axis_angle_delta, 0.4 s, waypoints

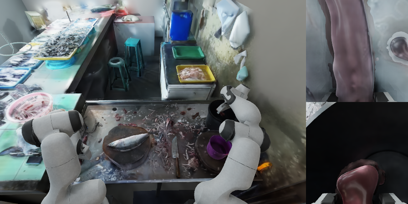R 685 -568 209, -10 34 -93, 57 -75 -33, 45. L 300 573 13, -32 4 -95, -13 -99 0, 36. Camera -86 -12 1129, 68 2 -73, 4 -100 1

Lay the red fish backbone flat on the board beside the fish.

right position: 0.6 -0.3 -10.0; rotation: -0.25 -0.89 0.38 2.3; gripper: 4.8
left rotation: 0.05 0.22 0.97 0.1; gripper: 3.5
